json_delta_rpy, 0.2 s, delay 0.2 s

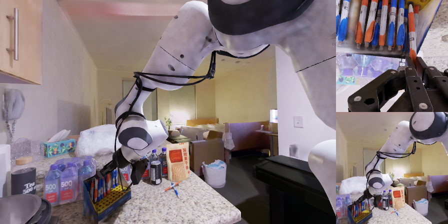R 688 159 167, 68 45 -58, -59 80 -7, 11. Camera 113 326 417, 70 -71 1, -71 -70 -2

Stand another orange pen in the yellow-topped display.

{"arm": {"position": {"x": 0.7, "y": 0.9, "z": -0.2}, "grip": 0.00}}
